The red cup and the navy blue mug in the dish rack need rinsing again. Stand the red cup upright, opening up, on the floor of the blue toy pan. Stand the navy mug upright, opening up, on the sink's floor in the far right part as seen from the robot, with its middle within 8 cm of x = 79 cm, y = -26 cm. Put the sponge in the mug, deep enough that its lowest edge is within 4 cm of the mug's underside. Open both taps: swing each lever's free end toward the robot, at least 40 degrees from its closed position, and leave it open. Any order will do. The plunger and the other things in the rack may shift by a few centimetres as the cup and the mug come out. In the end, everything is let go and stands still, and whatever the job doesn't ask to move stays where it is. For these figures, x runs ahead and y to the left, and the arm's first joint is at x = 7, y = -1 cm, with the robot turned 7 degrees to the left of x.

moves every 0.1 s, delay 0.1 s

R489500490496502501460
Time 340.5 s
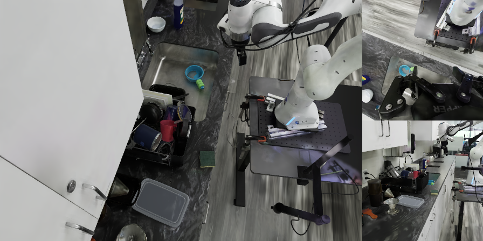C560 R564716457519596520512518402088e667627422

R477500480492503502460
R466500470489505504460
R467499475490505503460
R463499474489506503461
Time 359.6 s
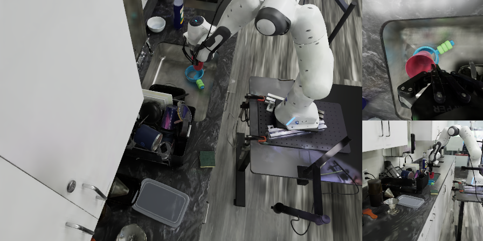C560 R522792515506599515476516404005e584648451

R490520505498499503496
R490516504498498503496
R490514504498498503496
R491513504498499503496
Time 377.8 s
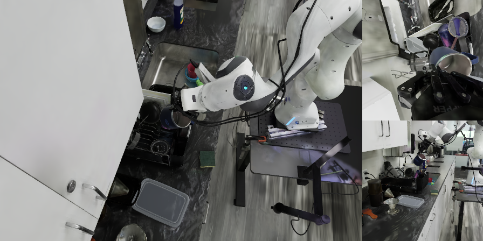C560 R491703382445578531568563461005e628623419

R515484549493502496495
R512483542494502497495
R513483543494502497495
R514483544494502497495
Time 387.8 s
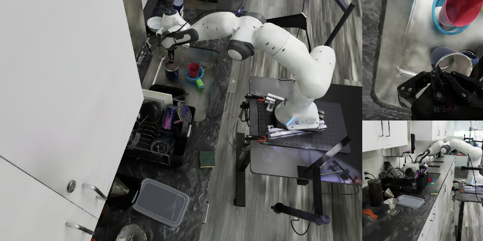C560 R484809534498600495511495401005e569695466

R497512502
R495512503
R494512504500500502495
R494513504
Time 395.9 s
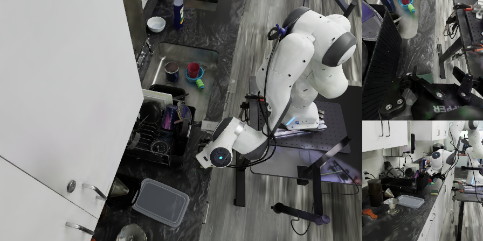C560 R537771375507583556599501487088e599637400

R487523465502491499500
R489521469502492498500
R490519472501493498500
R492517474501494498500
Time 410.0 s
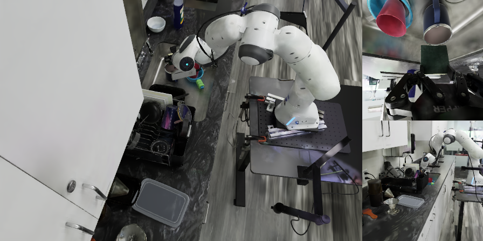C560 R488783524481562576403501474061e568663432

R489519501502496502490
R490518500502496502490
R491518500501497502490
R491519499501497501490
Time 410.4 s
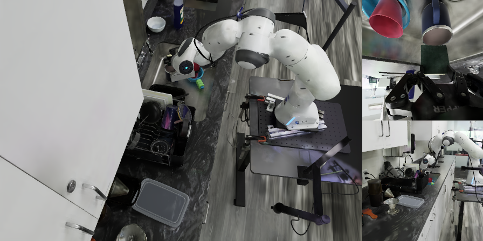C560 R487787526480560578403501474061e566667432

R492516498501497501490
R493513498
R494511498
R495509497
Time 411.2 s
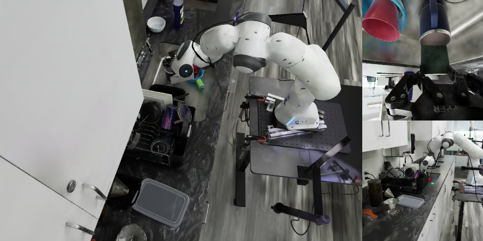C560 R485790525477558578404501472061e564671431

hold
hold
hold
hold
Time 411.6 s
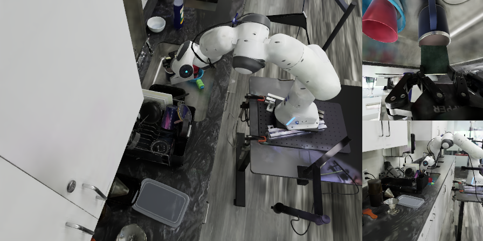C560 R485790525477559578404500471061e564672431

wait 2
R501500498498500501490
R501501496497500503490
R501501497497500503490
R502500499
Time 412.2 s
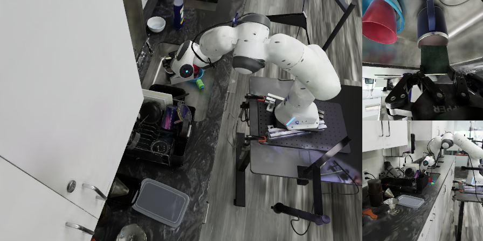C560 R484791525475560576404498471061e564672431

R502500499
R502500499
R502500499
R502500500
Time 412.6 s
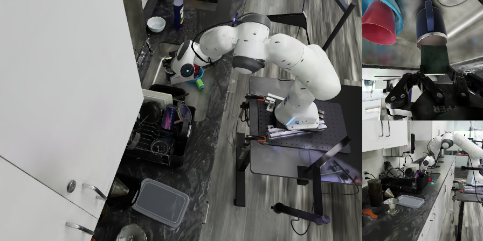C560 R485791525475560576404497471061e564672431

R502500500
R502500500
R502500500
R502499499
R502499499
R502499499
R502499499
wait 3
R499502500
R498506500
R497509501
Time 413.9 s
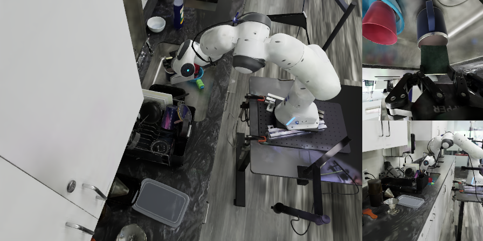C560 R485791525475560576404497471061e564671431

R496511501
R496511502
R496513503
R495515503
R495517503
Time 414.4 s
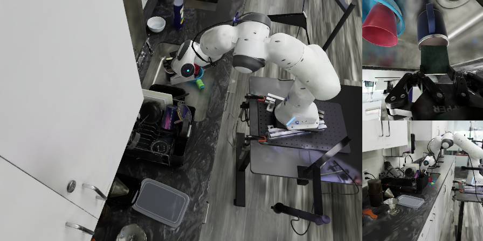C560 R486792524476561575404497472061e564672432

R494518503
R493519503
R491518504
R491518505
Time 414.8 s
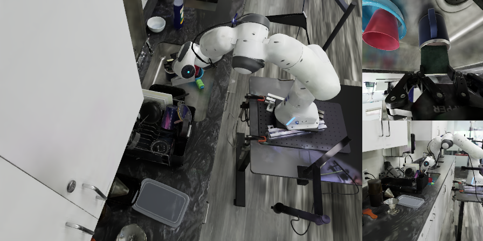C560 R486795524476561575404497472061e563673432

R490517505
R490518505
R490518504
R491519504
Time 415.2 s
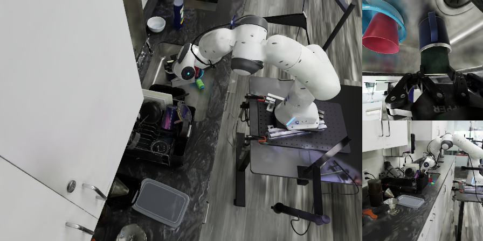C560 R486798524476561575404497472061e562675432

R491519504
R491519505
R491519505
R491519505
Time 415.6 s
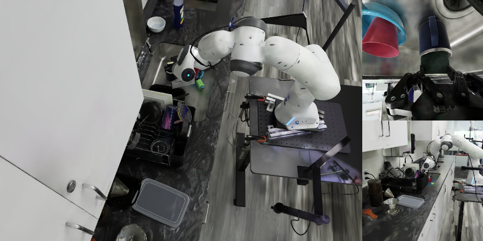C560 R487801524476561575404497472061e562677432

R491519504
R491519504
R492519504
R492519504
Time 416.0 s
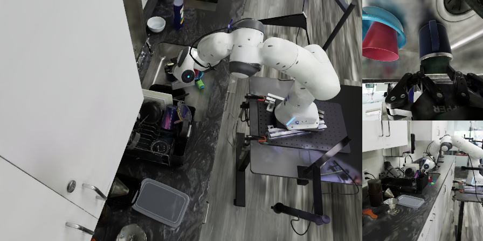C560 R487804524476561575404497472061e561680432

R492520504
R492520504
R492520504
R500500500500500500490
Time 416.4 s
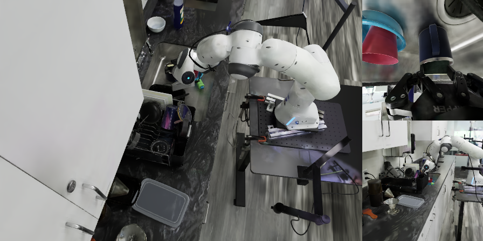C560 R486805524476561575404497472061e560681432

R500500500
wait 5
R500500500500500500527
R500498500500500500527
R501481498496502503527
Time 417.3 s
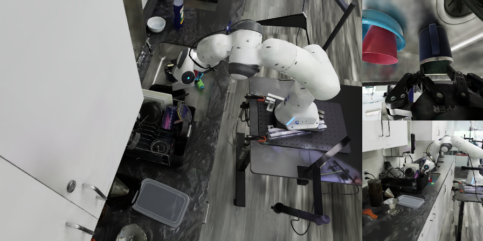C560 R486805524476561575404497472072e561679433

R502463497492503506520
R502445498487506510511
R504433500483508512500
R504437506480510513500
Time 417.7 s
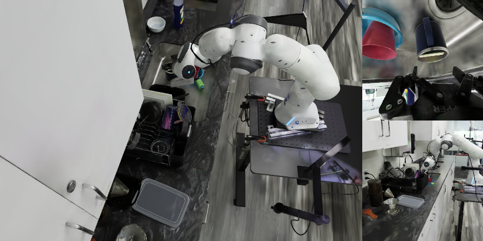C560 R485791524472567569404484477088e566670437

R504446510478511512500
R502459514478512511500
R500468516477512511500
R498473517477511511500
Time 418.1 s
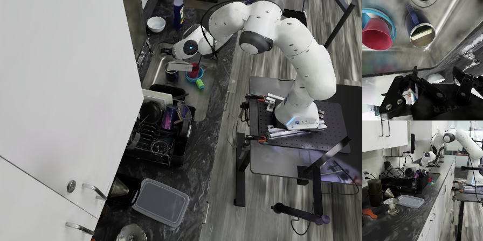C560 R484777529470577556406467495088e576657449

R497475517477511511500
R495478518478511510500
R493481519478512510500
R484491521480512509500
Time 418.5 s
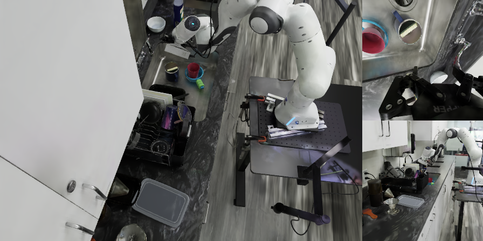C560 R482768534465583543411456511088e585653461

R474499524481513509500
R473508520485511506500
R465520520487510505500
R460529521489510504500
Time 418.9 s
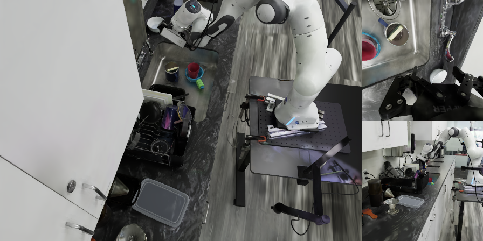C560 R475762541459584535418449527088e589657470

R456533522489510505500
R462532520491509503500
R465532519492508503500
R470530518493507502500
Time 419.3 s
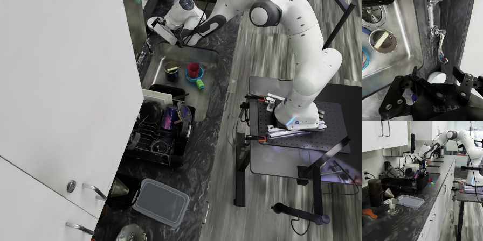C560 R465765545457584533424447536088e585665474

R472528515493506502500
R475527513493505501500
R479526510494505500500
R482525508494504500500
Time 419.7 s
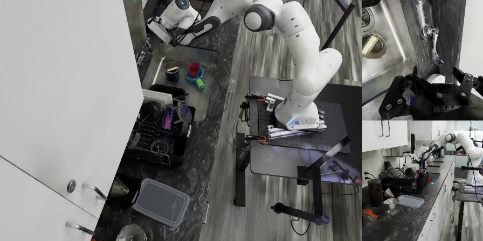C560 R460767549455584532427445540088e583672476

R485525506495504499500
R486525504495503499500
R486525503495503499500
R486525502495503499500
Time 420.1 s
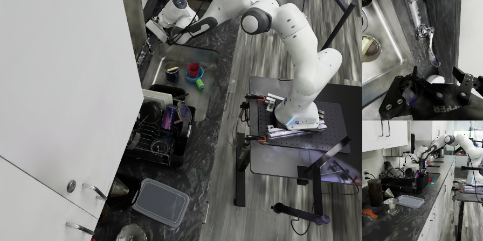C560 R457767551454583532429444543088e581676477

R489524501495503498500
R492523499495502498500
R494522498496501498500
R495522497496501498500
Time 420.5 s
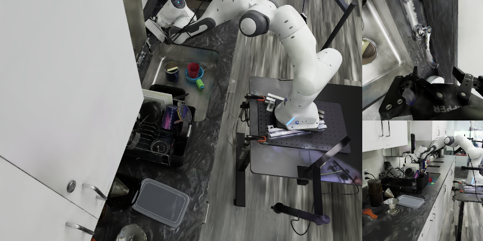C560 R455768552454583532430444544088e580679477

R497522496496501497500
R497522496496501497500
R496518497497501498500
R496510500
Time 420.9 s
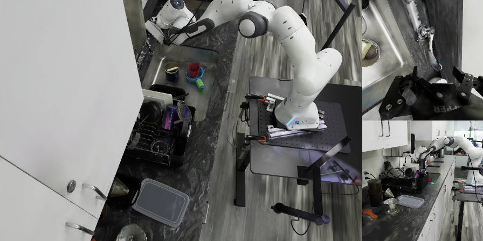C560 R455773550456585529429447547088e579682477

R497503503
R499498504
R501496504
R502497502
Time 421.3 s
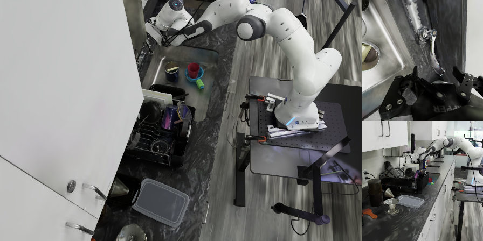C560 R454774551456585529429447547088e578684477

R502499500
R502500499
R502500498
R502500498
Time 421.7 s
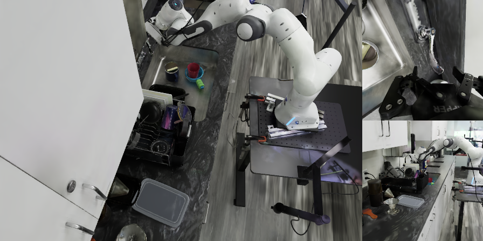C560 R454774551456585529429447547088e578684477

R502500498
R502499499
R502499499
R502499499
R502499498
R502499498
R502499498
R502499499
R502499499
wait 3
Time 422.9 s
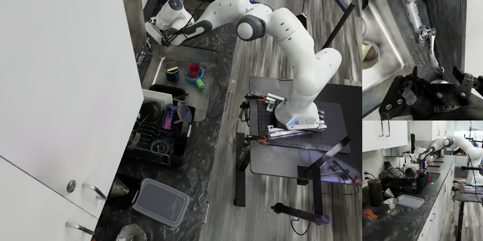C560 R454773551456585529429448547088e578684477

hold
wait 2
R498510500
R497519500
R503522495500500500500
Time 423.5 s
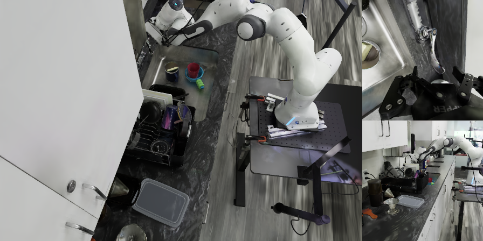C560 R455774551457586529429448547088e578683477

R507522491499499500500
R511515486499499500500
R514508484499499499500
R518502481
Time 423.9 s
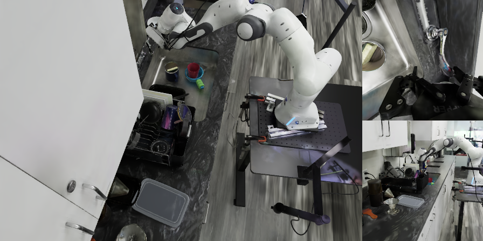C560 R458780548458587528428450548088e579682477

R522499478499500498500
R523499476498500498500
R523499474498500497500
R522499473499500497500
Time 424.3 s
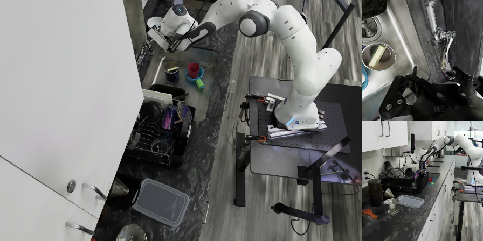C560 R463780543460588526427453549088e580676475

R520500472499499497500
R518501471
R516501470499499497500
R515500471499500497500
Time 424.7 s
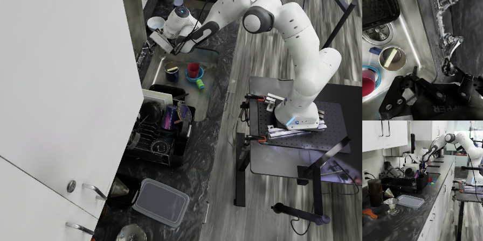C560 R468780534463590524425456550088e582668472

R515498472499500497500
R513484481
R508468489
R518458485499496498500
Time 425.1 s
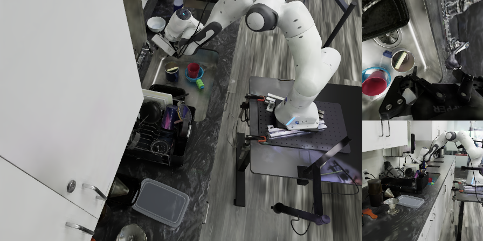C560 R471778530464591523425457551088e584662470

R532456477498493496500
R535468464497491496500
R533479454497490497500
R527488447497489498500
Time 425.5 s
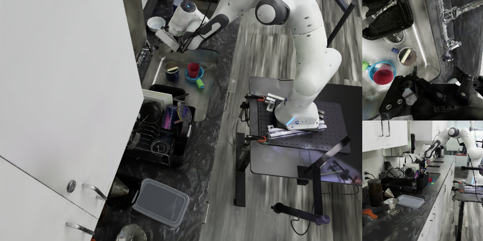C560 R481767522466592520422461548088e591651466

R516494457498491500500
R506496457498492502500
R498497457499493504500
R494499452499493505500
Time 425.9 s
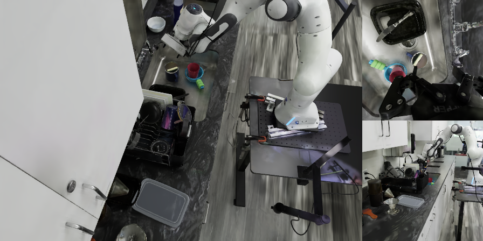C560 R485767511466593516419463546088e595645462

R492498461499494505500
R490498459499494505500
R488497457499495506500
R487497452499495507500
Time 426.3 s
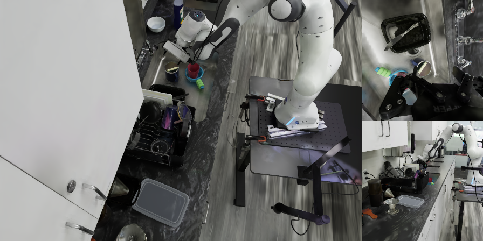C560 R485769500463592513418461543088e595643459

R487496459499496506500
R485497458499496506500
R482496458499495507500
R480497454499495508500
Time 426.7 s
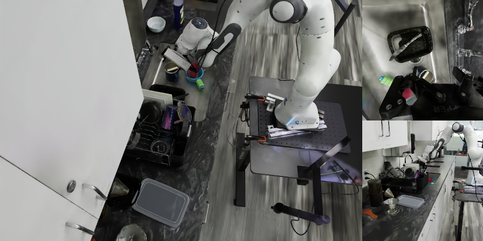C560 R484770488459591510418459540088e594642456

R482497463499495507500
R473498467499494508500
R464498470499493511500
R455499468499491513500
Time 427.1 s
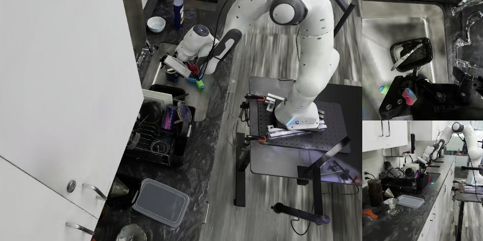C560 R479769476452588507420454537088e592643454

R459502473499492511500
R452505478500490512500
R443504484500489513500
R434503485500487515500
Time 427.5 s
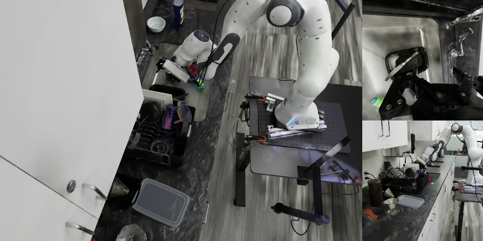C560 R472770470445583503421447532088e588647456

R441503489500489513500
R439504491500489514500
R436503492501488515500
R431502490501487517500
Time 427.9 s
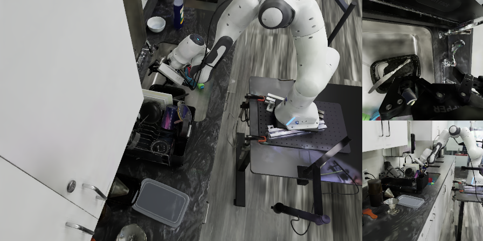C560 R462771467439579498424441527088e584654460

R441502493500489515500
R440503494500490515500
R437502495500490516500
R434500494500490516500
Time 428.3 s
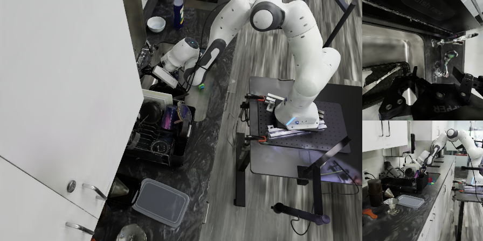C560 R448773463431572491428433519088e579665466

R441499496499492515500
R446500499499494513500
R451500502499495512500
R455499503500495511500
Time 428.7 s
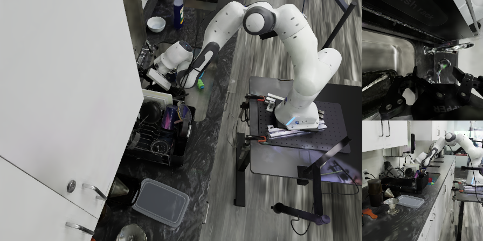C560 R438773460426566487432428516088e576675470

R459499504500496510500
R464500506500497508500
R469500507500497506500
R472499508501498506500
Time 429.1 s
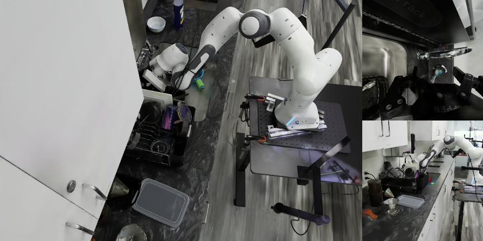C560 R431774459423562483436424515088e574683472

R474498508501498505500
R475499508501498505500
R476499507501498505500
R479500509501498505500
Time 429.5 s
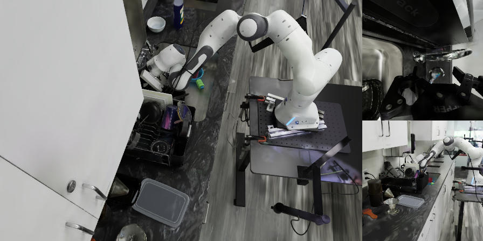C560 R428773458422560482438423515088e574687472

R483500510501499504500
R486500511501499503500
R487499511502500503500
R488498511502500503500
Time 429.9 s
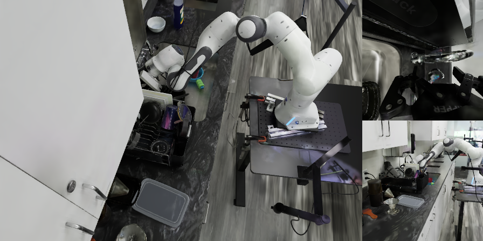C560 R426774458421559482438423514088e573690473

R489498510502500503500
R489499510
R491498509
R493497508
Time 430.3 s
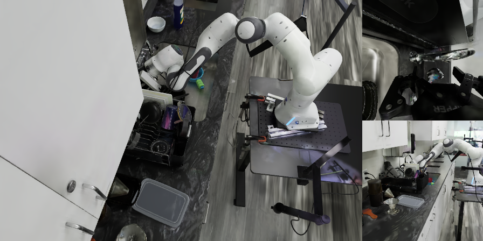C560 R424774459421558482440421513088e573692473

R496497505
R499497502
R500498499
R501499498
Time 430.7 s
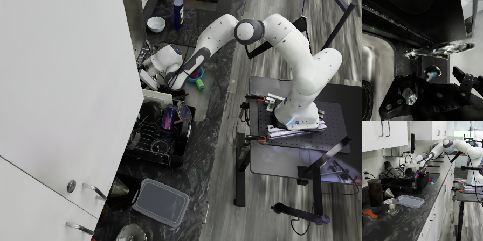C560 R423774461420557483441421513088e573694473

R502500498
R502500499
R502500499
R502500499
R502500499
R502500499
R502500499
R502500499
R502500499
R502500499
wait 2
R501498501
R501498501
R500508502
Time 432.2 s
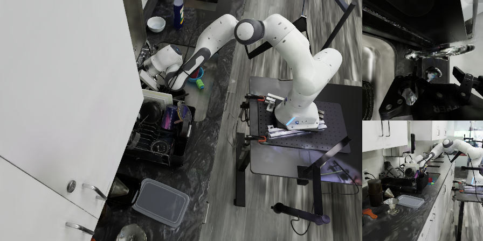C560 R423774460420557482440421513088e573694473

R499518503
R506523504500500497500
R511526504500500496500
R518520504500500495500
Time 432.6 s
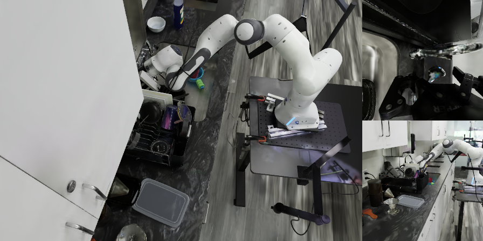C560 R425778461421559482438422512088e573693473

R523513503500500495500
R527506503501500494500
R530501504501501494500
R532500505501501493500
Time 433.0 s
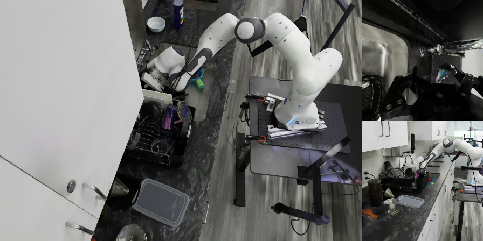C560 R431781462425564483434425509088e575690474

R534500505500502493500
R535501506499502493500
R535501506499502493500
R534502508499502493500
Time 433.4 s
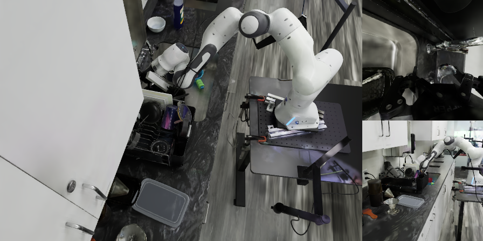C560 R440781464428568484430429508088e578682476

R533503508499502494500
R531504510499502495500
R530504510498502495500
R529504510498502496500
